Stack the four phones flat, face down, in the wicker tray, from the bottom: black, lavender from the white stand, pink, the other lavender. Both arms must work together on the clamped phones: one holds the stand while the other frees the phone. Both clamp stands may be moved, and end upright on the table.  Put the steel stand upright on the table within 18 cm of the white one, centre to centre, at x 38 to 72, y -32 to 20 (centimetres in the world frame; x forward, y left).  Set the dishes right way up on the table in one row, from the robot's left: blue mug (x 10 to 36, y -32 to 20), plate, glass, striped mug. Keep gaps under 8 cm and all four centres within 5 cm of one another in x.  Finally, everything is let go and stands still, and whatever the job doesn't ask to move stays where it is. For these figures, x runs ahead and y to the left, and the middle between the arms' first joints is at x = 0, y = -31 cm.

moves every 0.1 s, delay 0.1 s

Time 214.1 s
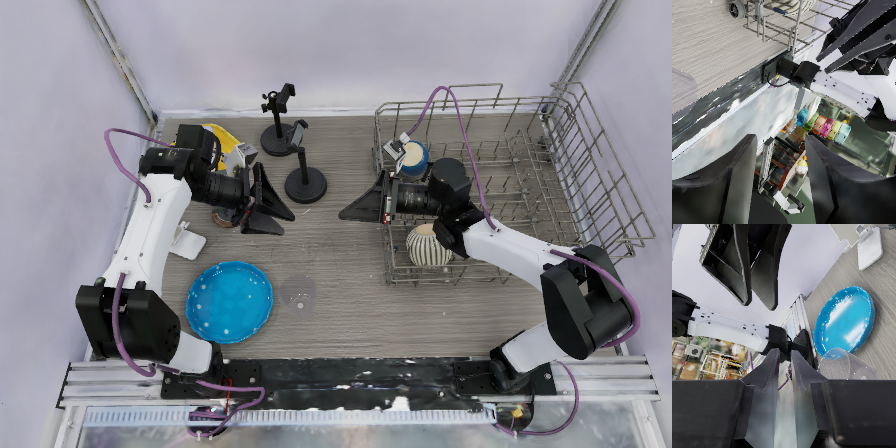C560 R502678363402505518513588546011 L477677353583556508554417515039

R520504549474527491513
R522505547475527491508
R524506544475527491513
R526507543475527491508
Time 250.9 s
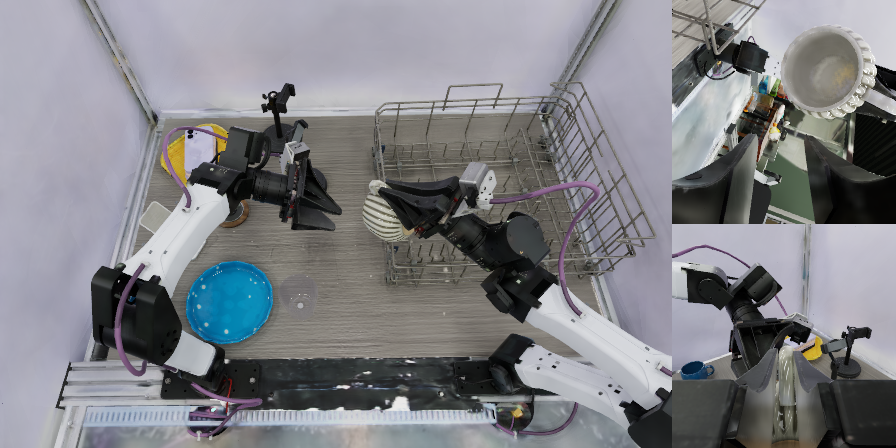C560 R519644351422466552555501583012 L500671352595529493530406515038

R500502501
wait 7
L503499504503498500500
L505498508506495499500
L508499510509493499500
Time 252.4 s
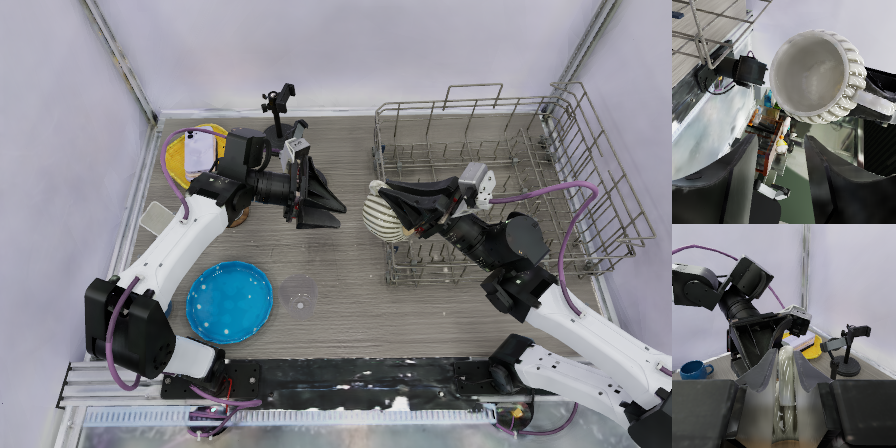C560 R519645351422466552555501583012 L502670353596528501528404508038

L511508513511490498500
L511507513511491498500
L512507513510491498500
L515509512508492499500
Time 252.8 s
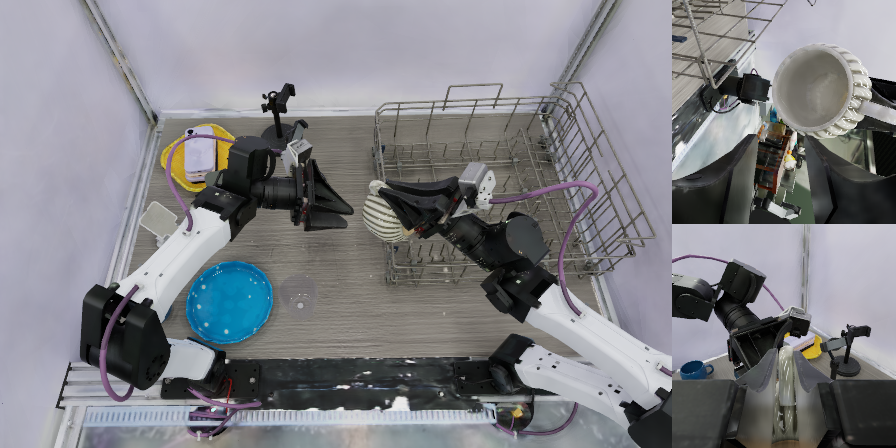C560 R519645351422466552555501583012 L506672354596526510526404501038

L518510511506494499500
L521511511504495499500
L524513512503496499500
L524517513501497500500
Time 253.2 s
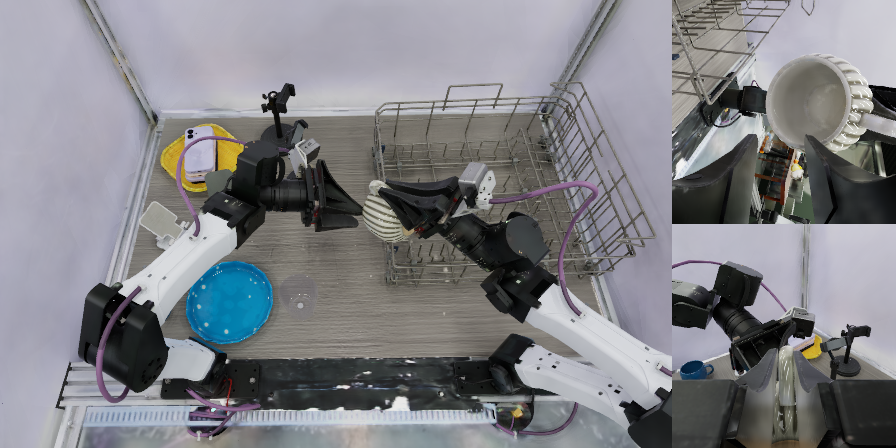C560 R519645351422466552555501583012 L511671354596525514525403497038

L524520511
L519517510
L514513509501498501500
L509510509
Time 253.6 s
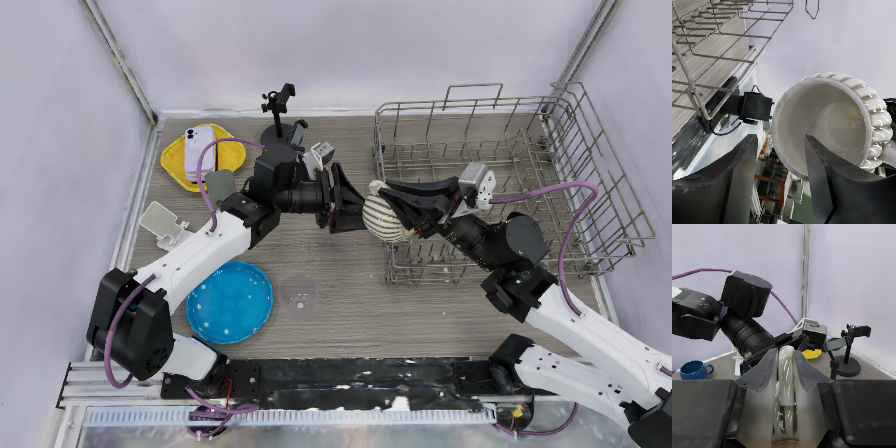C560 R519645351422466552555501583012 L517675355596526513526403499038

L506508508
L504506508
L504505508
L504505508
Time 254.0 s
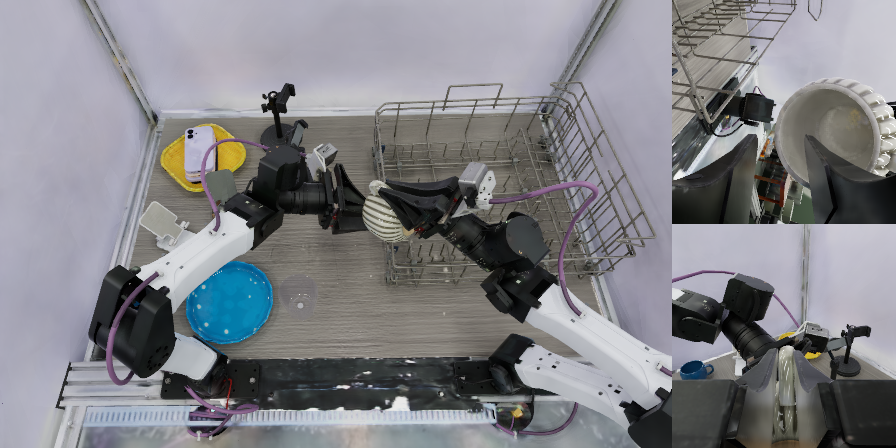C560 R519645351422466552555501583012 L518676355596527513527404499038

L504505508
L503505507
L502503505
L501501503
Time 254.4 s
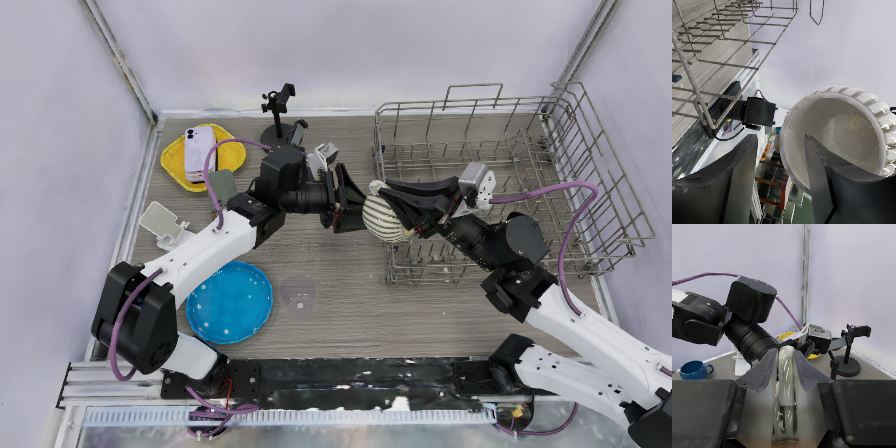C560 R519645351422466552555501583012 L519677357595527514527404499038

hold
hold
L499502499
L499502499
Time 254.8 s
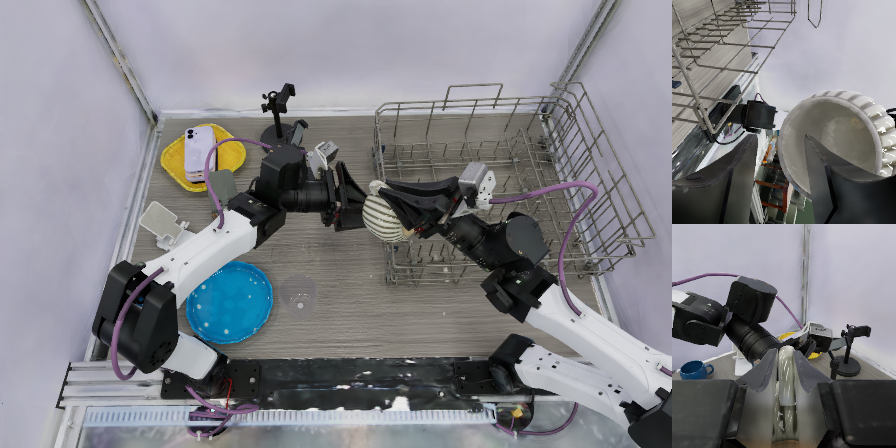C560 R519645351422466552555501583012 L519677357595526515526404497038

L499502499
L499502499
L499502499
L499502499
L499502499
L499502499499500500462
L499502499499500500462
L499502499499500500474
hold
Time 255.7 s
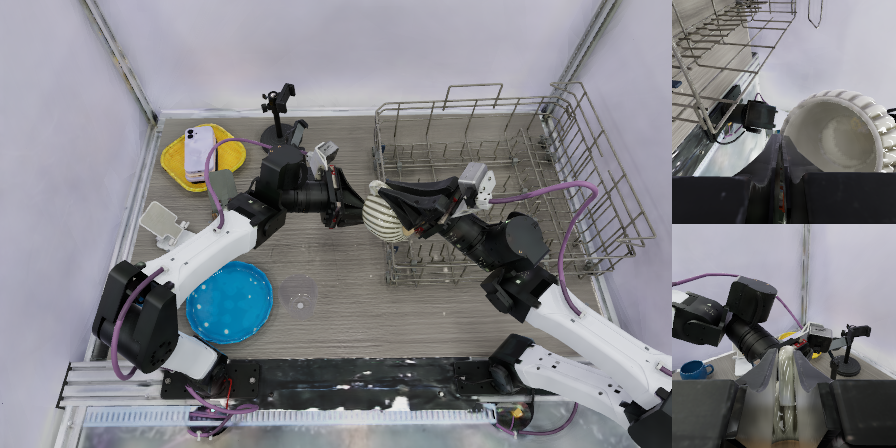C560 R519645351422466552555501583012 L519677357595526515527404498000

hold
hold
R500500500500500500525
R500500500500500500525
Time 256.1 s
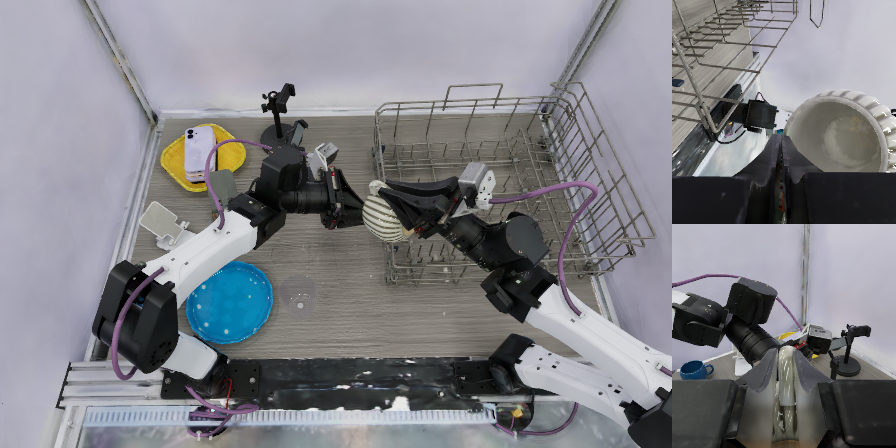C560 R519645351422466552555501583012 L519678357595526515527404498000

R500500500500500500522
R499506501 L501498499
R498509502497500497500 L501496499
R498510502497500497500 L501496500
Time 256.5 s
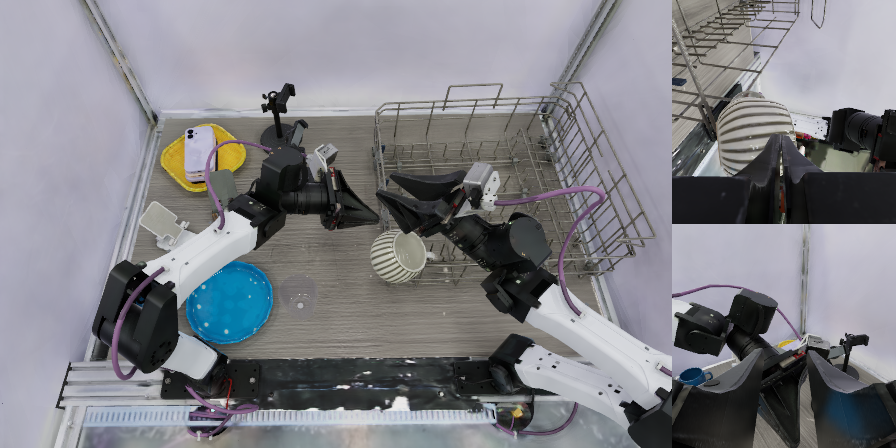C560 R519642351423462551556500583035 L519678357595527515527404499000

R498510502497500497500 L500497500
R508517493496499497500 L500497500
R517523485495498496500 L500497500
R527528480495498496500 L489511502504498506500
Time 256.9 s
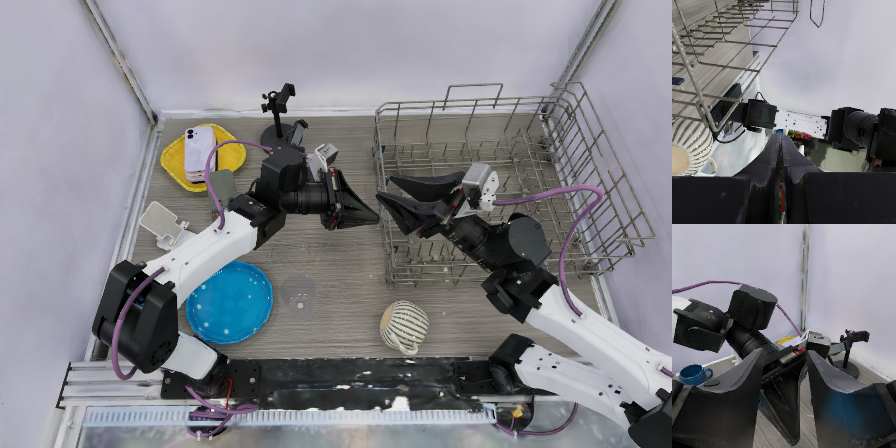C560 R521645349423465553556501583035 L519678357595526515527404499000

R531528478495499497500 L477524504507496512500
R530526494492505495500 L460535501509493519500
R527526508488510493500 L446543497511491524500
R531521522485517490500 L439542484511491528500
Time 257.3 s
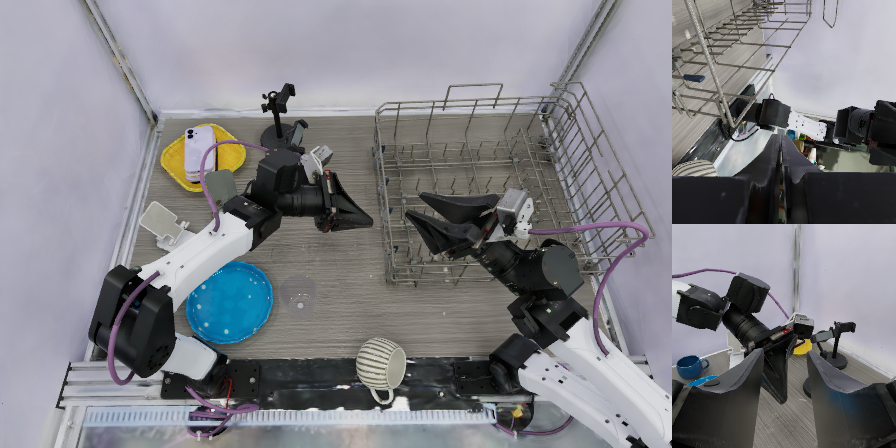C560 R532647344425464556560499580035 L514682357593532518534406494000

R539517527483522489500 L438538473511493529500
R549503524485526490500 L443530459511496531500
R554497520487527490500 L446526452510497531500
R553498517487527490500 L455523452510498532500
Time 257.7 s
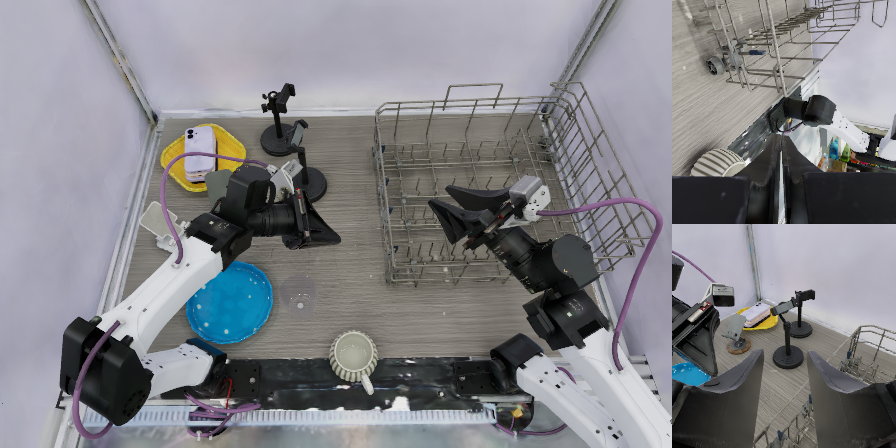C560 R544649351437478575576503565035 L498686349583547530553416485000

R553500515487527489500 L461524454509498533500
R545499513489523491500 L471527466507499534500
R539498512490520492500 L475525480507497535500
R523500509493512495500 L481520496509496534500
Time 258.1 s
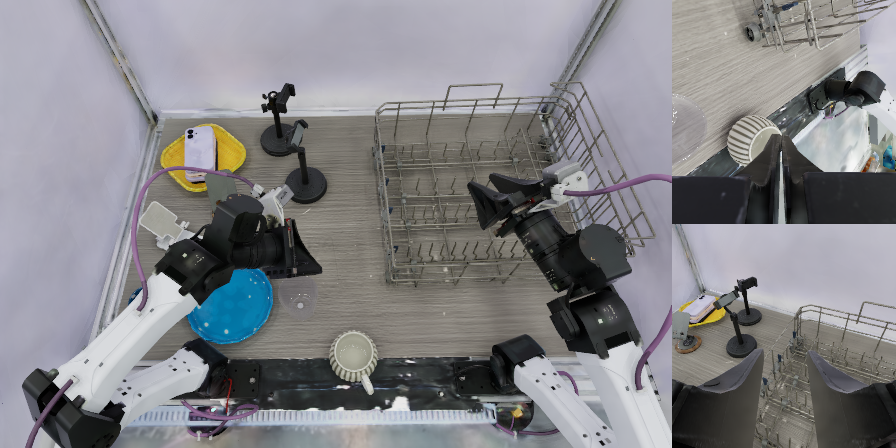C560 R561644355460490591592501540035 L491688333569563535572436474000

R511500506496506497500 L486516506510496533500
R502500503 L489519514511496532500
R500498502 L491520518511497532500
R500496502 L493520520512498532500
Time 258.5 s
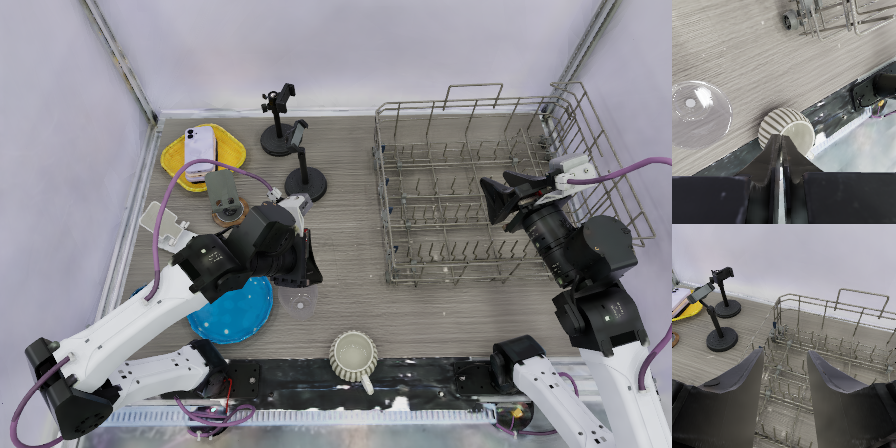C560 R564645357465494594594500535035 L491692333554575539584456469000

R500495502 L495518521513498532500
R499495502 L497517522514499531500
R499495501 L497517523515500531500
R499497501 L498517523516500531500
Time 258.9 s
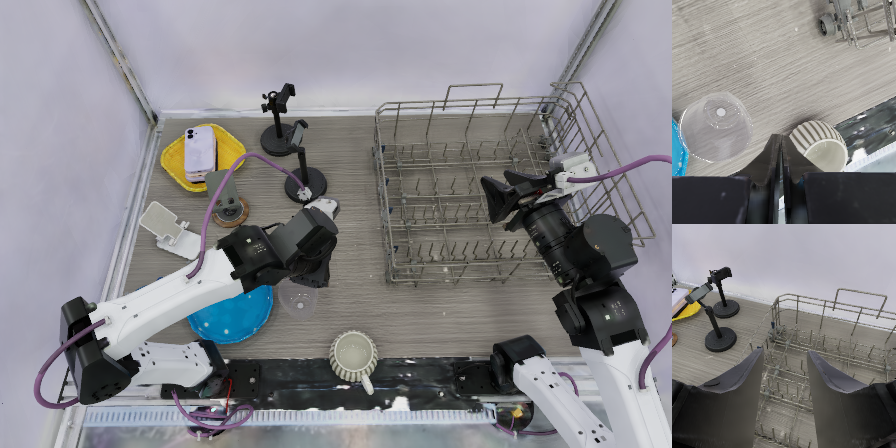C560 R564645357466495594594499534035 L495699338532583545592484464000

R500498500 L499516523516501531500
L501516522516502530500
L502516522516502529500
L503518519515502525500
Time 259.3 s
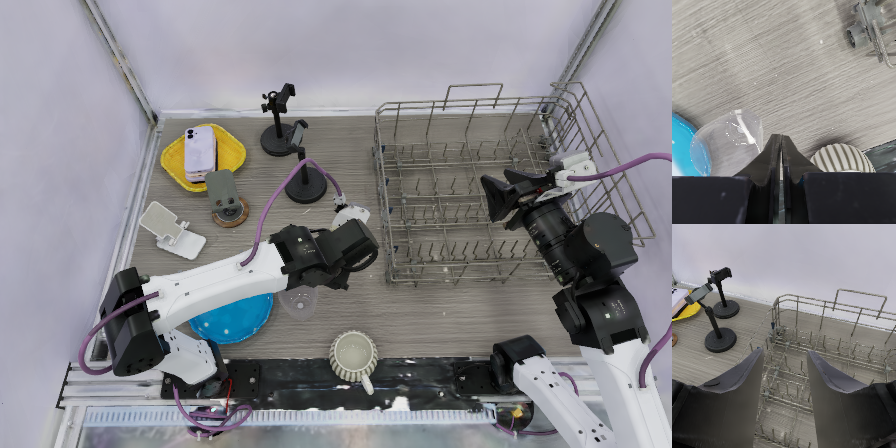C560 R564645357466495594594499534035 L500706341516584552592507461000

L504520517514503522500
L501524513511502516500
L500526512509501510500
L493526509507500508500
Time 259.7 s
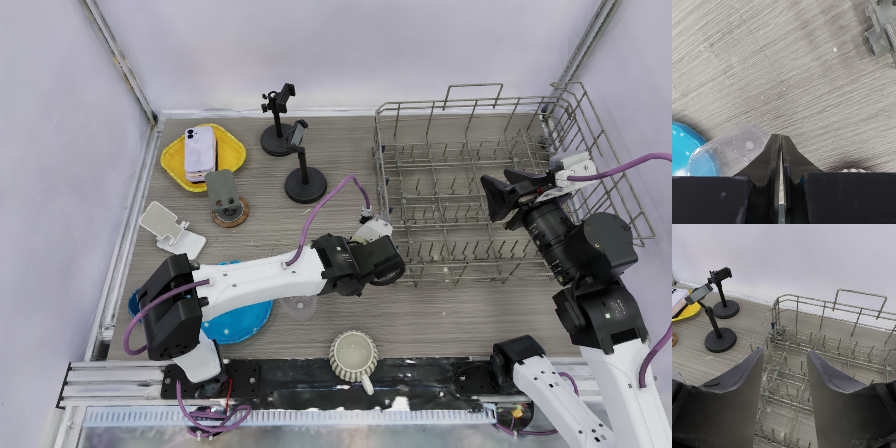C560 R564645357466495594594499534035 L503714344505582558588524458000

L486529505505500510500
L486521504504500510500
L488512505504500509500
L489505505505500508500
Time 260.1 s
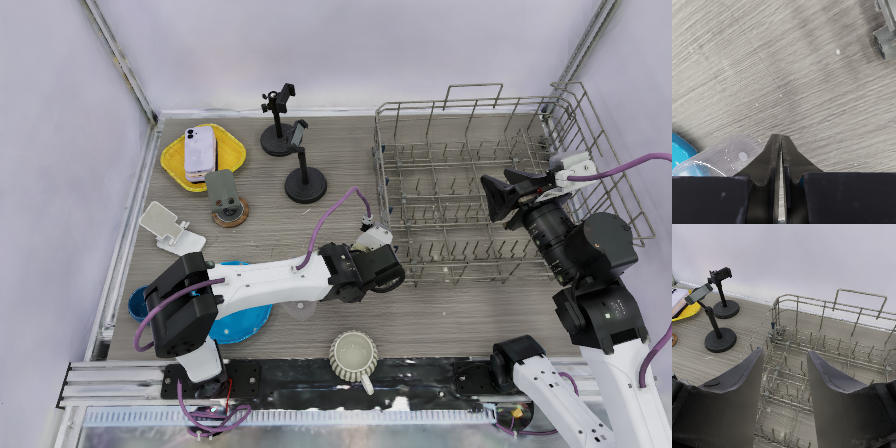C560 R564645357466495594594499534035 L503721344504581558587526459000

L488503505505500508500
L487503504504500509500
L486503503504500509500
L487503503503500508500
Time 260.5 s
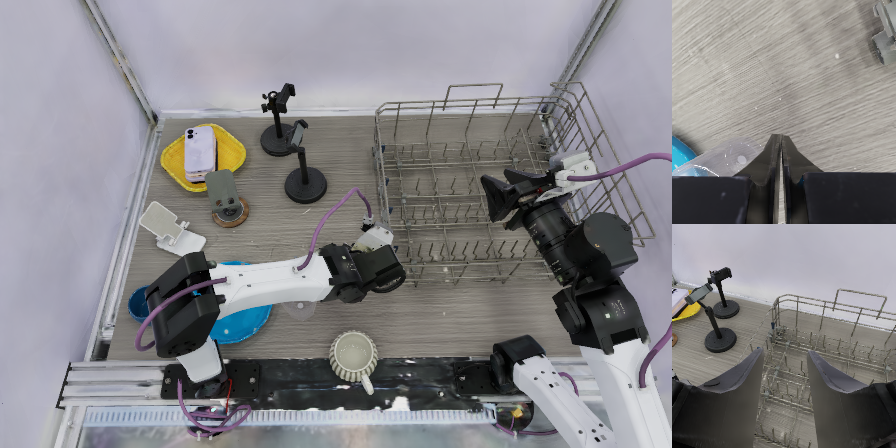C560 R564645357466495594594499534035 L503721345504580560587527459000

L488503501502500507500
L491502501501500505500
L494501500500500503500
L497501499
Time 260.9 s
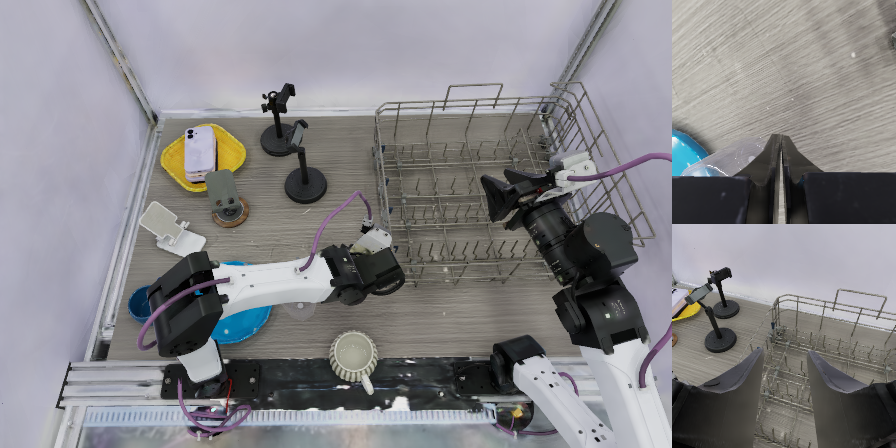C560 R564645357466495594594499534035 L501722345499579562585533460000

hold
hold
hold
hold
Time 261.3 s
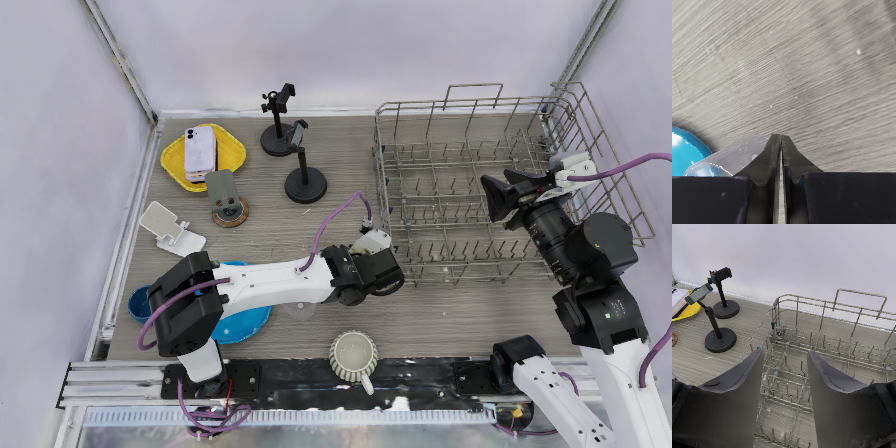C560 R564645357466495594594499534035 L500722345498579562585534460000

hold
L497487488498503499514
L493474476496506498507
L489455461496509495514
L488437451496510491506
L490438442498510490527
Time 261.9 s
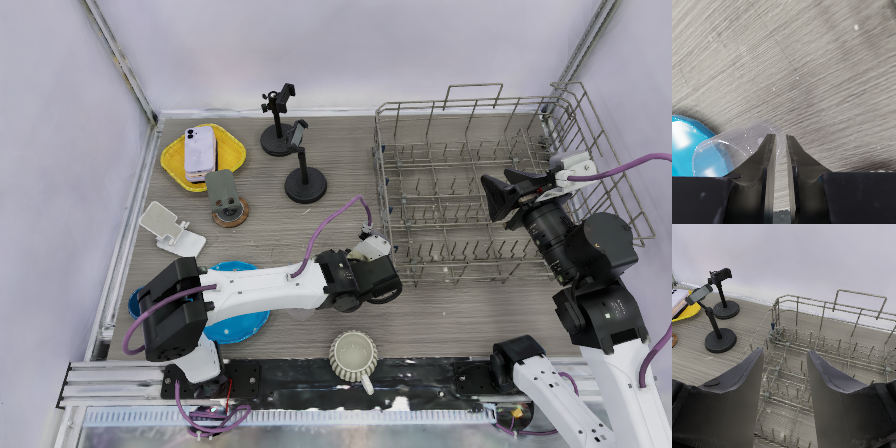C560 R564644357466494594594499534035 L497714337503580560581533452014

L494447437499508491521
L502479432498507497520
L506505431497505501506
L507526445496503504500
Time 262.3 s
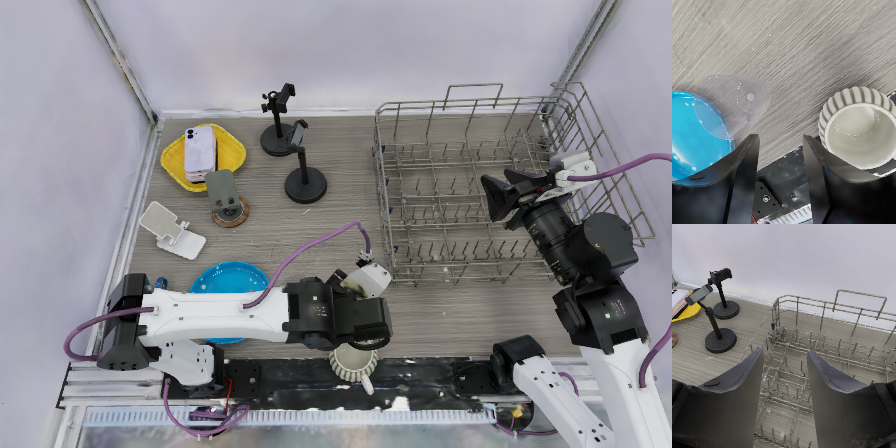C560 R564644357466494594594499534035 L498704318515580558575529440037

L509537458495502504500
L504535482496498503500
L500531496497497502500
L503518500497497498500
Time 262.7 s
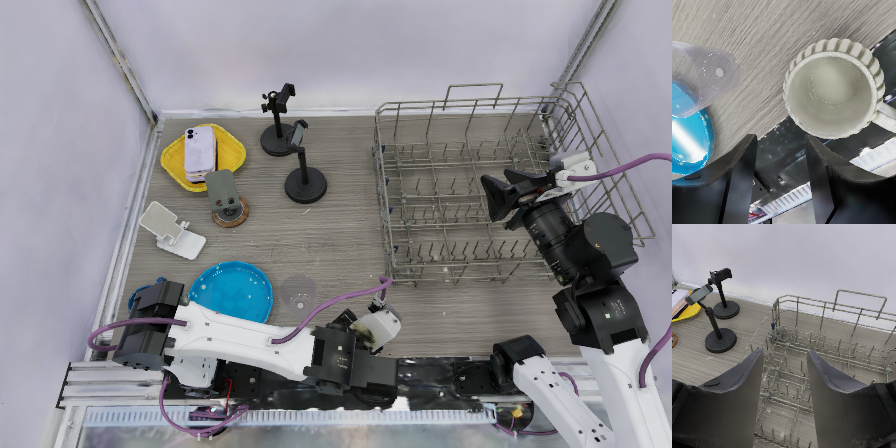C560 R564644357466494594594499534035 L498715306510582557567536435039

L505508499497497496500
L507502499497497495500
L506501499497497496500
L504501500497497497500
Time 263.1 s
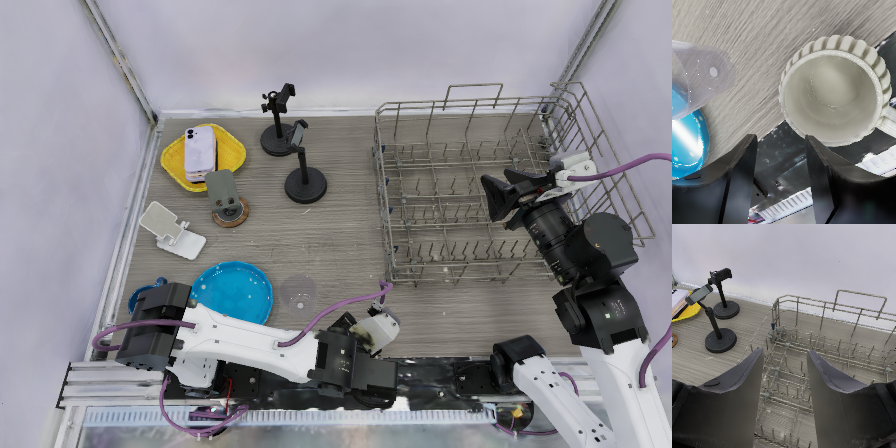C560 R564644357466494594594499534035 L498717306511582556567536435039

L504500500497497497500
L503500499497497497500
L503500498498498498500
L502499498
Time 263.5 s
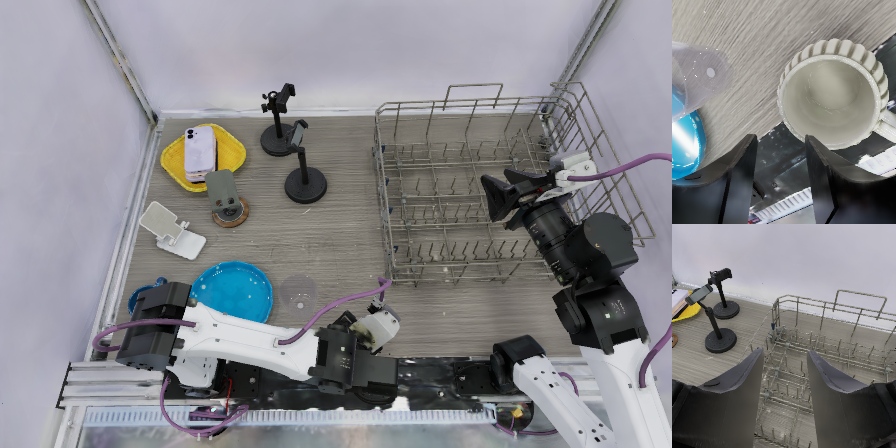C560 R564644357466494594594499534035 L499717306511583555569534436039

L502499499
L501499500
L501498500
L501498500
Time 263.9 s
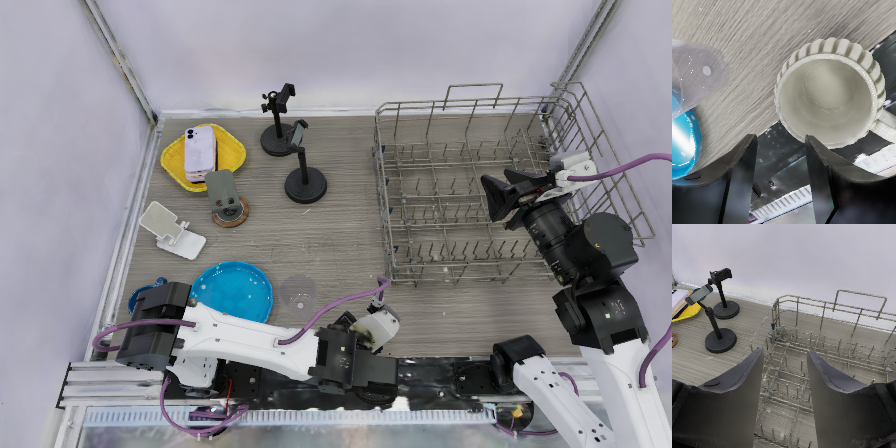C560 R564644357466494594594499534035 L499717306511583555570532436039

hold
L501498500
L501498500
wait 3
L504501503500501498500
L506505506500501497500
L507510510501501497500
L505515513501502497500
L501521514
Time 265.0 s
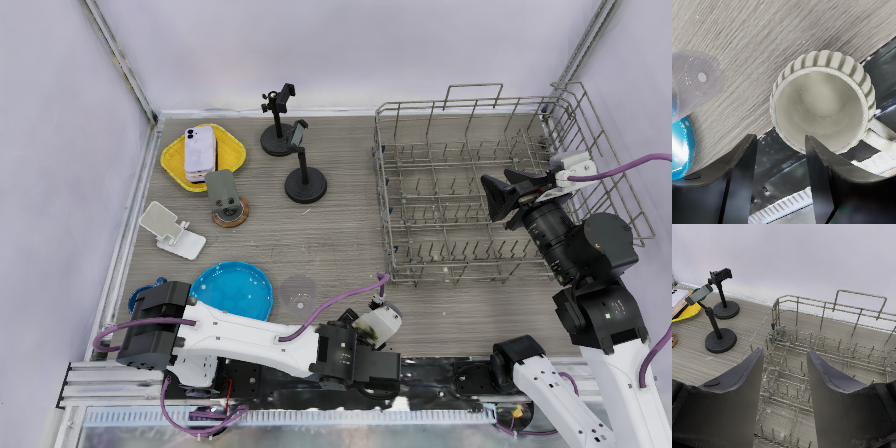C560 R564644357466494594594499534035 L501718307514583554572529437039

L500523515501503501500
L501521514501503501500
L501520512501503501500
L498519509500503503500
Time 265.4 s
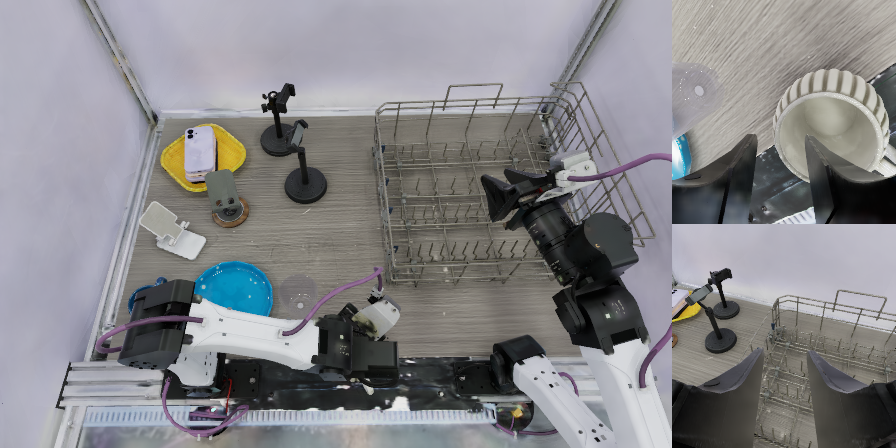C560 R564644357466494594594499534035 L502722312515582555573529438039

L495518507500503504500
L495515504500503504500
L494512502500503504500
L494510500500503504500
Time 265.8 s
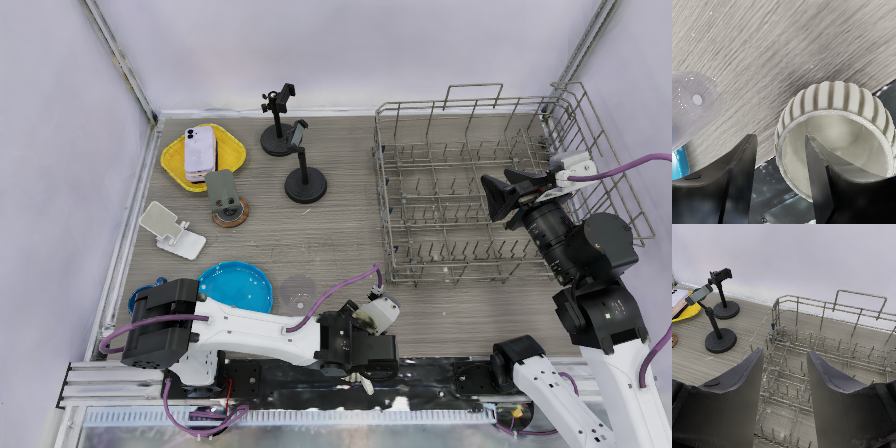C560 R564644357466494594594499534035 L502725314515582555573529438039

L494510500500502504500
L494510500500502504500
L494510500500502504500
L494508500500502504500
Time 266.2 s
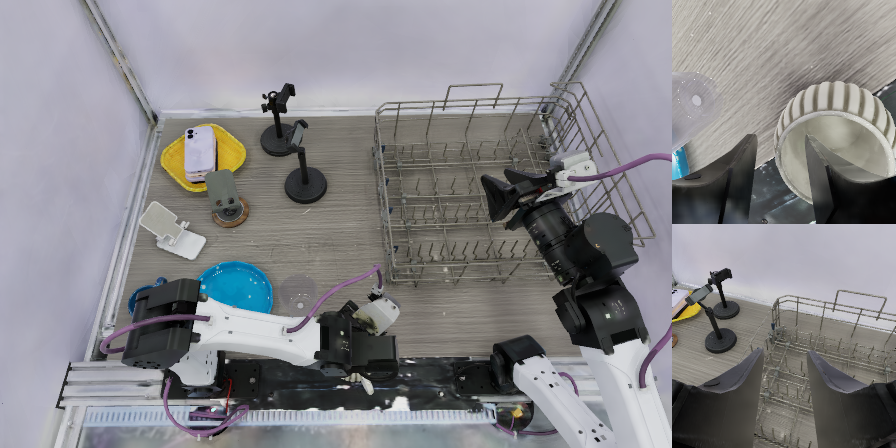C560 R564644357466494594594499534035 L502726314514582555573529438039

L496505500
L499502500
hold
hold
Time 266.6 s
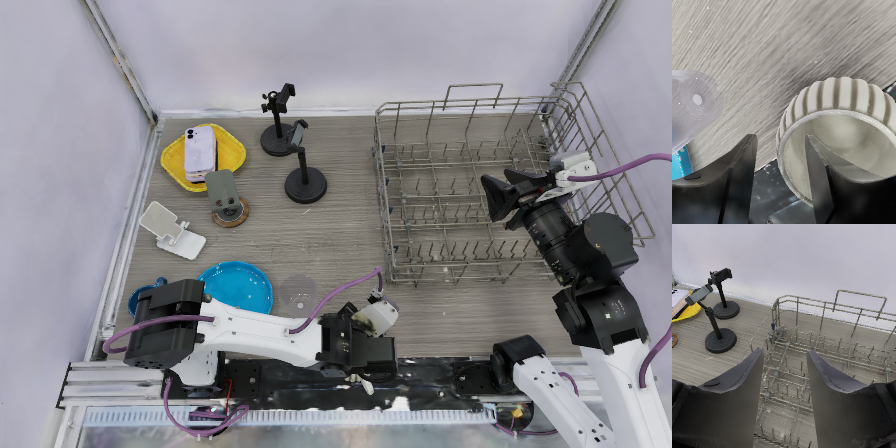C560 R564644357466494594594499534035 L501727314513583555571531437039

hold
hold
L499500500500500500461
L499500500500500500461
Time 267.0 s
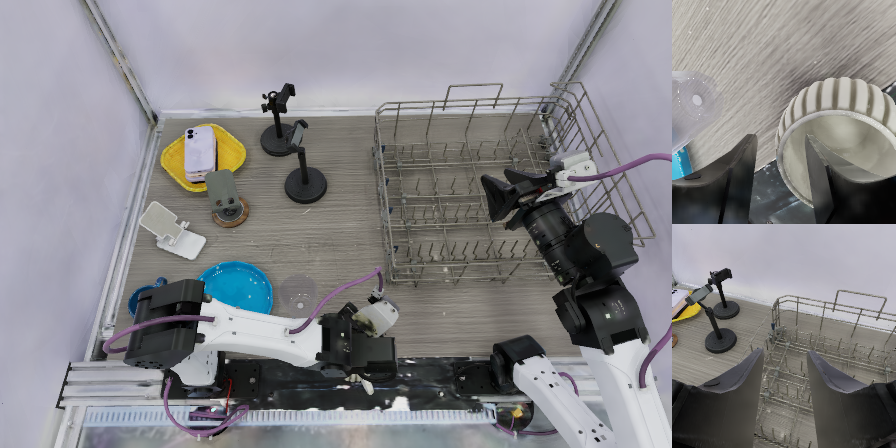C560 R564644357466494594594499534035 L501727314513583555571531436033

L499500500500500500474
L500500500500500500494
L500500500500500499494
L500500500500500499494
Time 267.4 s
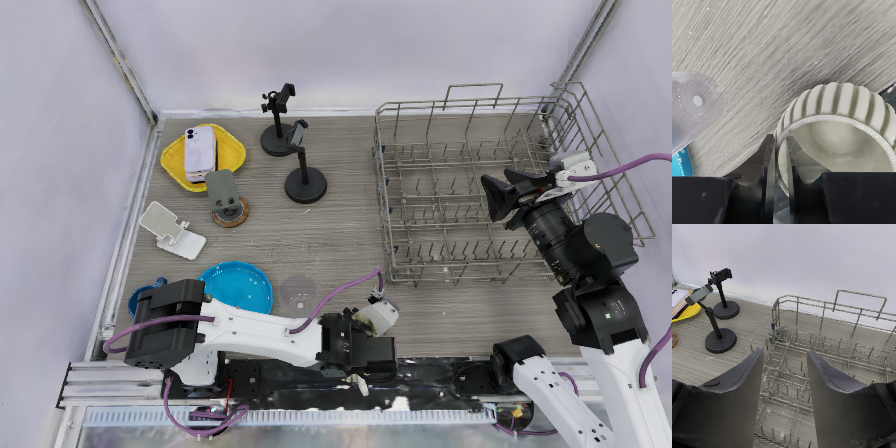C560 R564644357466494594594499534035 L501727314513582555570532436007

L496493500500500501494
L493486500500500503494
L493476502500499503494
L494466504
L500461515500495499494
L509459526500491495494
L509464539501487494494
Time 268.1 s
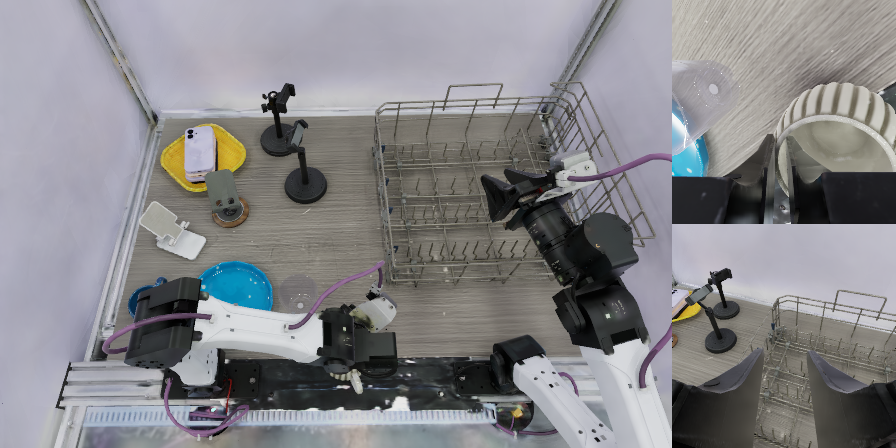C560 R564644357466494594594499534035 L498724316506584554570535438007

L508470546501485495494
L507480548501485496494
L507489547501485497494
L508496542501487498494
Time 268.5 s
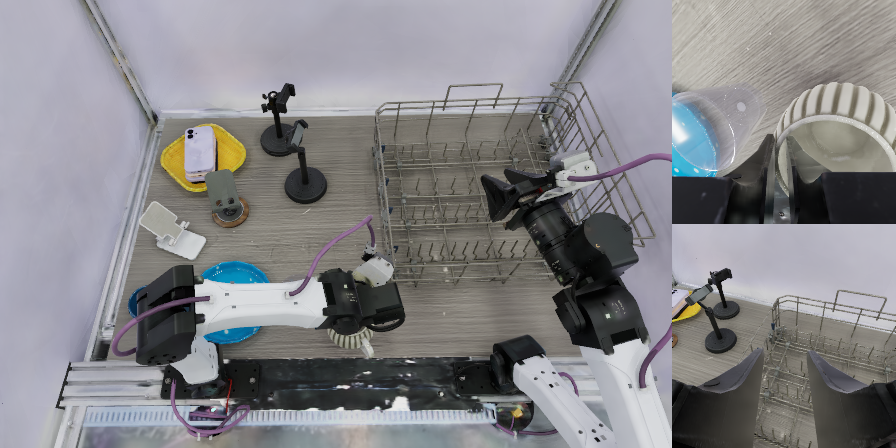C560 R564644357466494594594499534035 L498718329499584554581532451007

L510498537502489497494
L512498528502493496494
L512498522503495495494
L513493514503498495494
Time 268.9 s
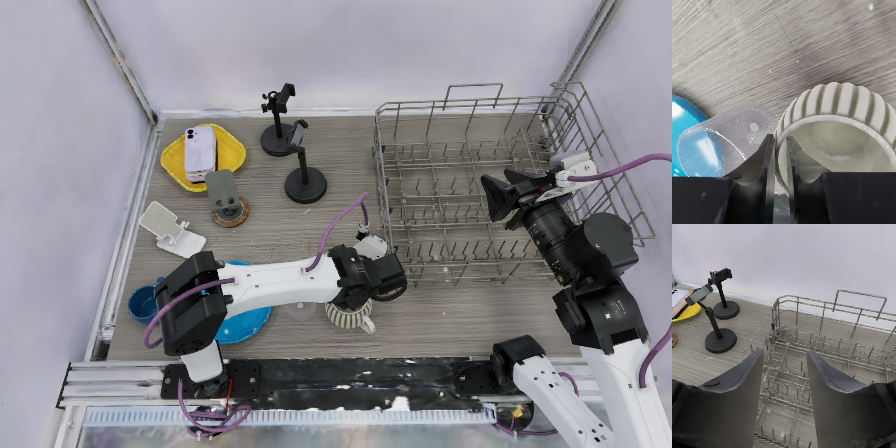C560 R564644357466494594594499534035 L497722339489585552586534462007

L514489510503499494494
L513488508503500495494
L513487507503500495494
L513486508503500495494
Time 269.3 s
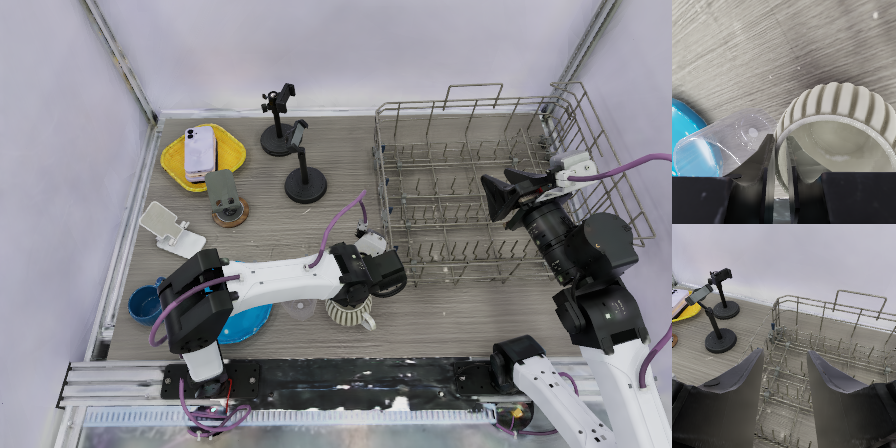C560 R564644357466494594594499534035 L497724340489585552586534463007

L513486508504500495494
L511487507503500495494
L506492505503500497494
L502496503
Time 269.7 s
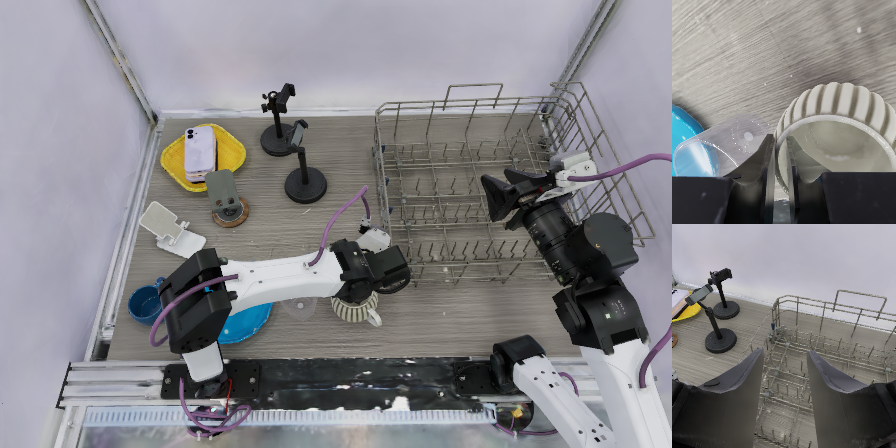C560 R564644357466494594594499534035 L500721341492584553588531463007

L500497502
L500497502
L500497502
L500497502
L500497502
L500497501
L500498501
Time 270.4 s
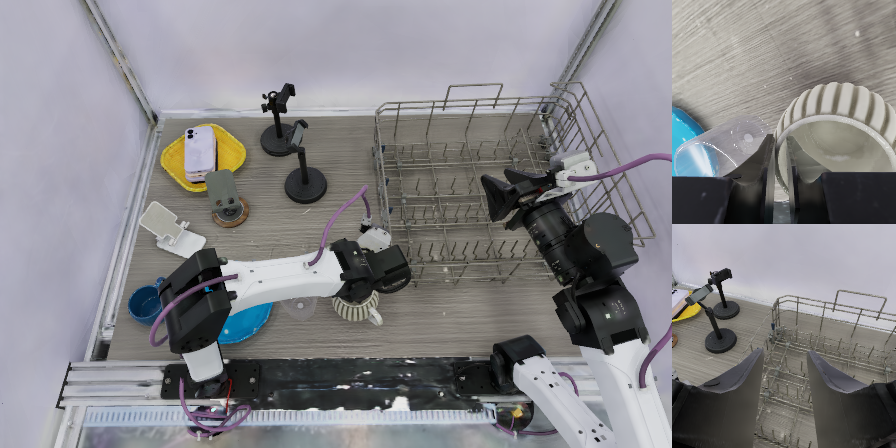C560 R564644357466494594594499534035 L500721342492584554588531463007

hold
hold
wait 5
L502504501502500501494
L504510503504499502494
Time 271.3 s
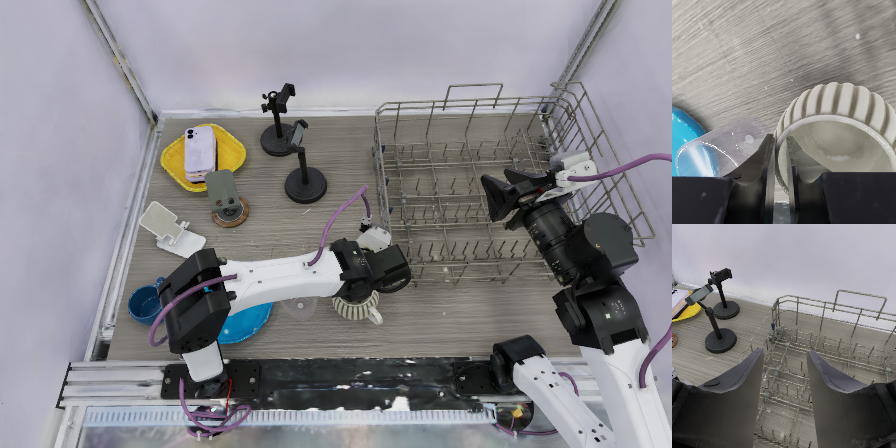C560 R564644357466494594594499534035 L500721342492584554588532464007

L505517503505500504494
L505524502504500505494
L502529499502500506494
L499530495499500506494
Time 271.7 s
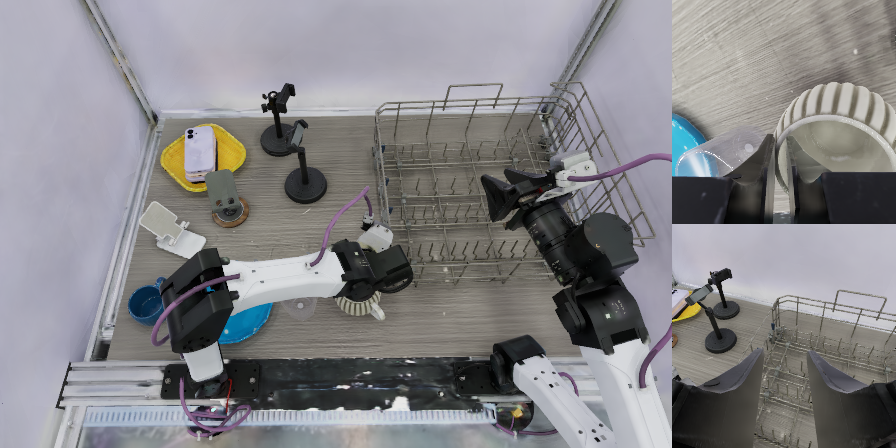C560 R564644357466494594594499534035 L502722344493580559588533466007

L495526494499500506494
L493521494498499506494
L494519494498499506522
L494519494498499506522
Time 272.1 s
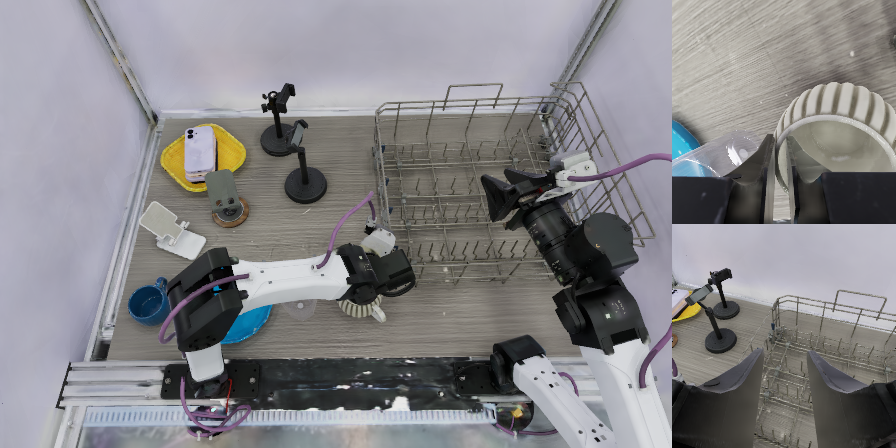C560 R564644357466494594594499534035 L502723344492580559588534465008

L494518494498499506519
L494519493498499506500
L494518493497500505500
L494514494497500504500
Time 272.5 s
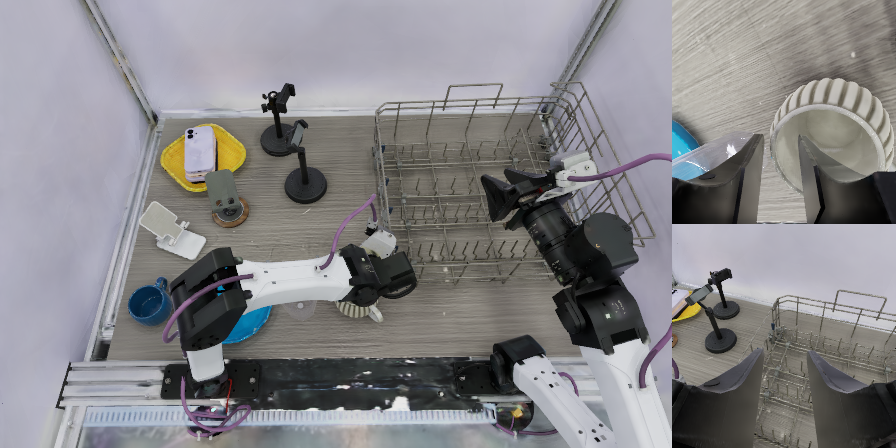C560 R564644357466494594594499534035 L503725344491580560587536466028

L494509496498500503500
L497504498
L498502498
L498502499
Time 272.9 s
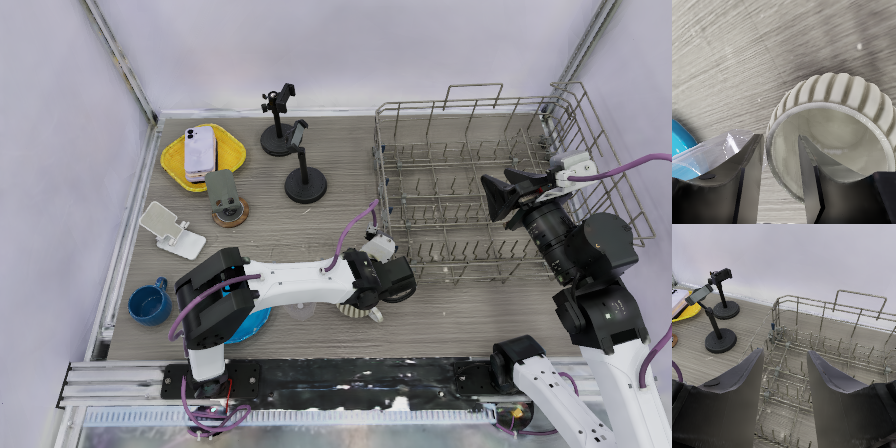C560 R564644357466494594594499534035 L501728343488580559586538466028

L498501499
hold
hold
hold
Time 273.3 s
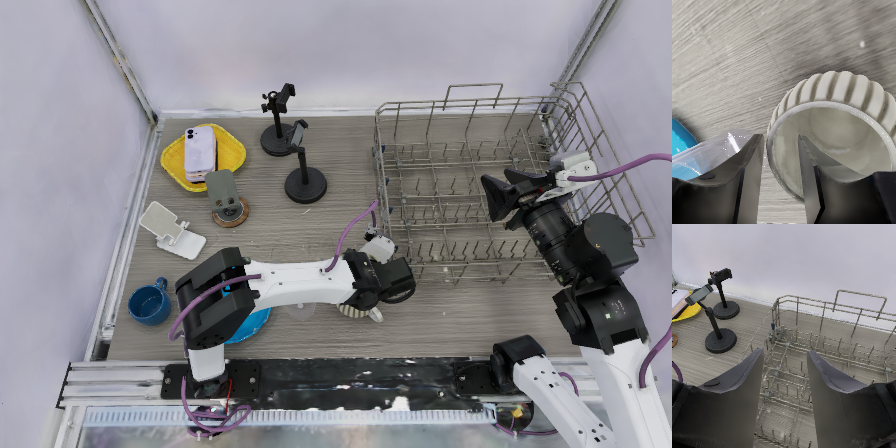C560 R564644357466494594594499534035 L501728343488580559586538466028

hold
L497495497499500501500
L494490494498499502500
L494480490498499503500
L496470488498499503500
L502457486
L506449485
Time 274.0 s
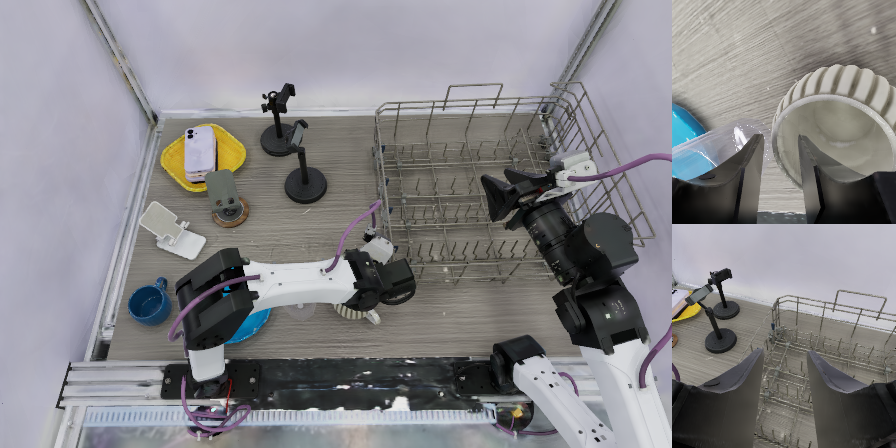C560 R564644357466494594594499534035 L499725341484581557584541465028

L511450486500501498500
L513452487499502497500
L505458498496507492500
L496462508493512488500
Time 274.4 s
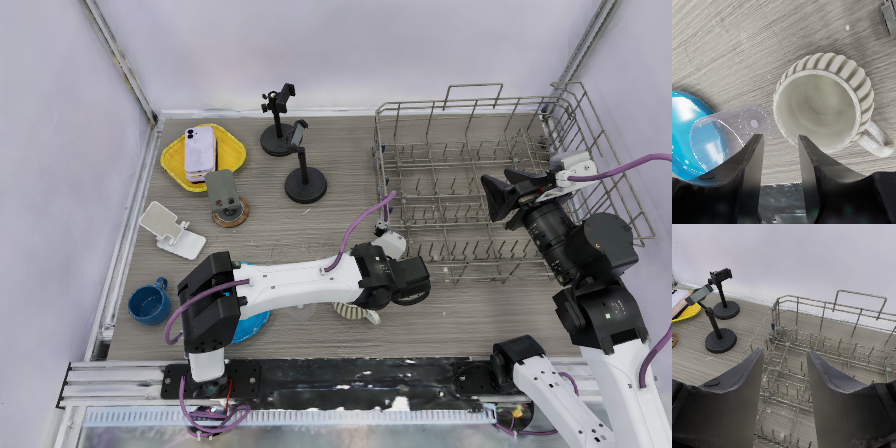C560 R564644357466494594594499534035 L505711338489581557585538463028

L479460518492518483500
L469452528493522477500
L464450530497524474500
L467451529501526472500
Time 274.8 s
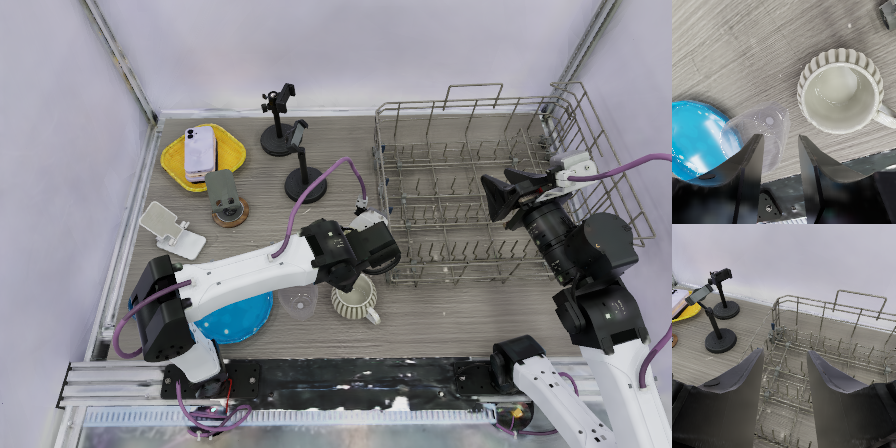C560 R564644357466494594594499534035 L495702343505586551585523453028

L470459524505526475500
L472464522508524477500
L476471519509518482500
L478475517510512485500
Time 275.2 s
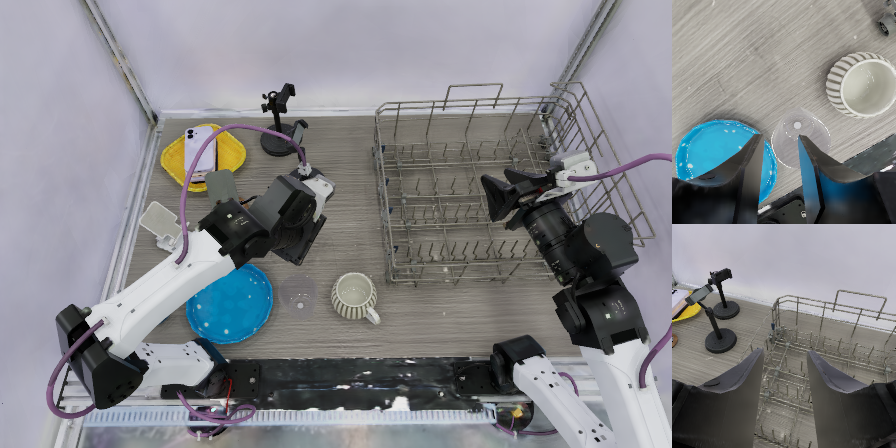C560 R564644357466494594594499534035 L478691352533580550582502443028

L492482511509510489500
L502487506507508493500
L509489504506508495500
L510489505505506495500
